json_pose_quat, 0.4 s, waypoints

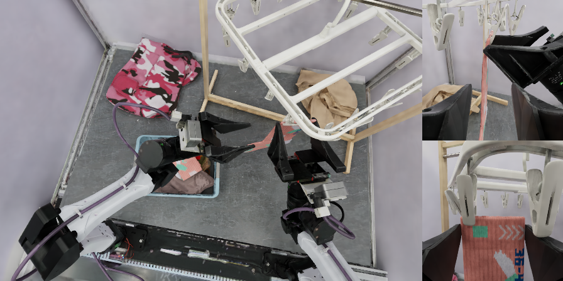R 342 -156 399, 70 23 67, 31 -95 1, 74. L 315 -53 373, 29 -87 41, -95 -30 4, 45. Camera 149 0 858, 28 5 -96, 17 -99 0
{"right": {"position": [0.342, -0.156, 0.399], "rotation": [0.139, -0.398, -0.068, -0.904], "gripper": 0.074}, "left": {"position": [0.315, -0.053, 0.373], "rotation": [0.507, 0.448, -0.307, 0.669], "gripper": 0.045}}

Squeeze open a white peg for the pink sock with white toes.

{"right": {"position": [0.346, -0.160, 0.377], "rotation": [0.132, -0.416, -0.071, -0.897], "gripper": 0.086}, "left": {"position": [0.307, -0.044, 0.391], "rotation": [0.510, 0.418, -0.307, 0.687], "gripper": 0.046}}
